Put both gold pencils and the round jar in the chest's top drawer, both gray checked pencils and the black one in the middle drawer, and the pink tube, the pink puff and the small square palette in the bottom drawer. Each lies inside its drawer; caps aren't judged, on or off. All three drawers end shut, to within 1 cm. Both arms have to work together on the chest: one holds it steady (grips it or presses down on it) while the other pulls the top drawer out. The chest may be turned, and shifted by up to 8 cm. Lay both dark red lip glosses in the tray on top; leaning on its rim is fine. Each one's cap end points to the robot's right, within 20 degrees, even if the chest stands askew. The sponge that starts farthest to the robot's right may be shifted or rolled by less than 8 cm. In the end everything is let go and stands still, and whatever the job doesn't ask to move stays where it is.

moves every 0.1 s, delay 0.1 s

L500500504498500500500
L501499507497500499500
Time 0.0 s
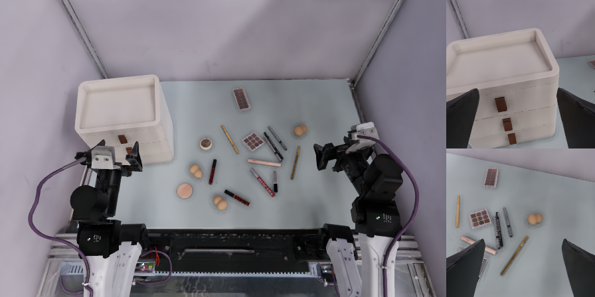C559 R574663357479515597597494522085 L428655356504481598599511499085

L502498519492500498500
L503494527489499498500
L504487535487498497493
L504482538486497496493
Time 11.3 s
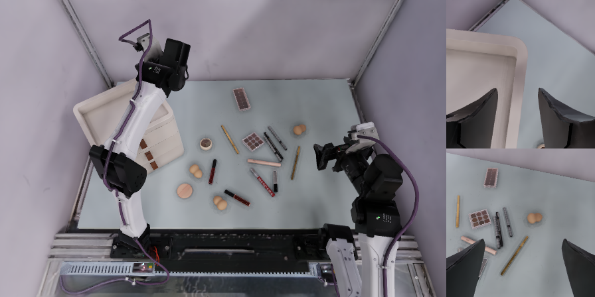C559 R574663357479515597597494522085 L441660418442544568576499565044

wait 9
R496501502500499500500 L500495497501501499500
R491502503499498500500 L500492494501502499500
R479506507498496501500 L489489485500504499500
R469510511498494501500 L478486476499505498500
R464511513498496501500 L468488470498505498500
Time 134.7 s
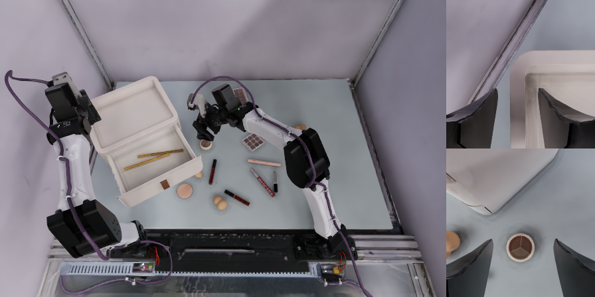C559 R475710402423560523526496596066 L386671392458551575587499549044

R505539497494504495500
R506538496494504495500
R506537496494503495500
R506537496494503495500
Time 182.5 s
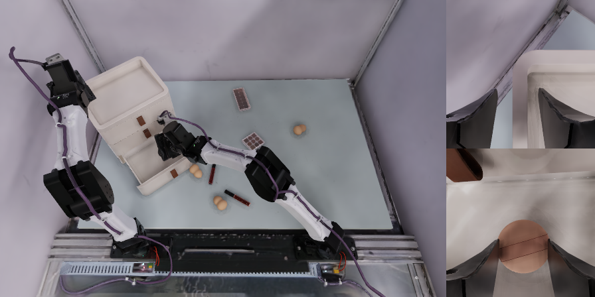C559 R439726390436557551573526563051 L375671411448551569579499561045

R493499508504501505500
R492499508504500505500
R493499508504501505500
R493498508504501505500
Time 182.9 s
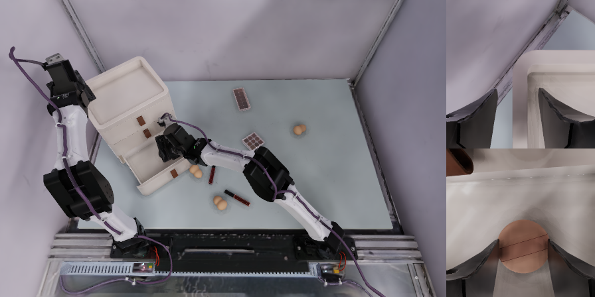C559 R439729390436557551573526563051 L375671411448551569579499561045

R493495508503501505500
R493492508503501505500
R494492508503501505500
R494493507503501505500
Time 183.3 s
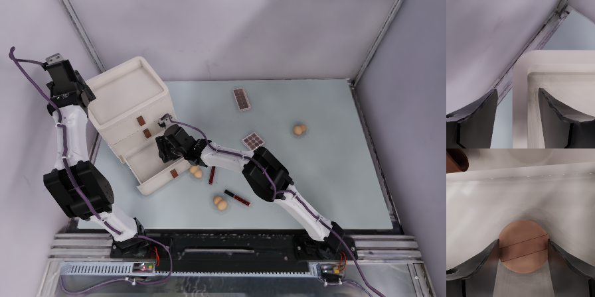C559 R439730390435556551573526563051 L375671411448551569579499561045

R494493507503501505500
R495493507503500504500
R497494505502500503500
R498495504
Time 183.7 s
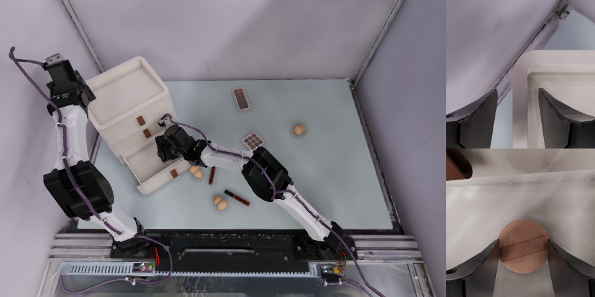C559 R438729391434553553572527563051 L375671411448551569579499561045

R499495503
R499496501
R499497500
R499498499
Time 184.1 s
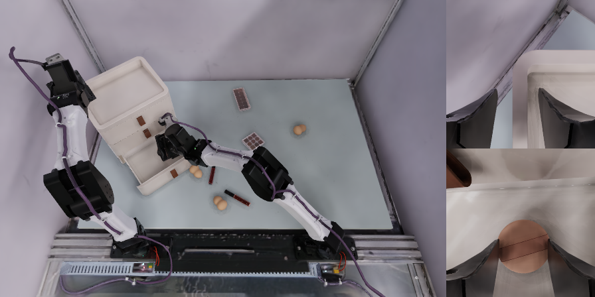C559 R438729392433552553572528563051 L375671411448551569579499561045

R499498499
R499498500
R499498500
R499498500
R499498500
R499498500
R499498500
R499498500
R499498500500500500519
R499498500500500500519
R500493500500500500516
R501490499
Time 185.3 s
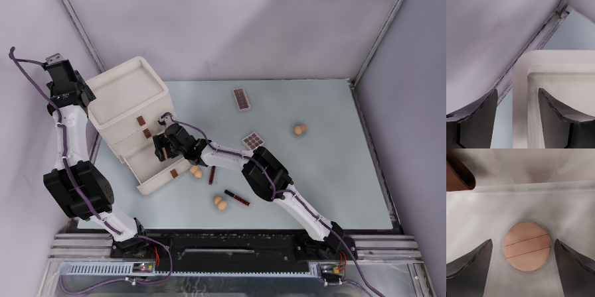C559 R437728392433552553572528564069 L375671411448551569579499561045

R501477499
R501462499
R501448499
R502441498
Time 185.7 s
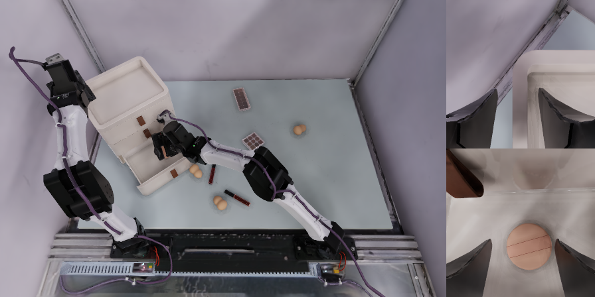C559 R437723393433553553572528563069 L375671411448551569579499561045

R512447499502501499500
R521452500503501498500
R536459502504501496500
R547462506504501495500
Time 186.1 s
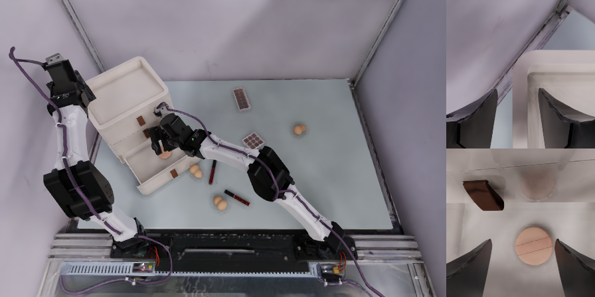C559 R439714392434554553573527563069 L375671411448551569579499561045

R552469508504501495500
R552476510504501495505
R552483507503500495505
R550487505503499495500
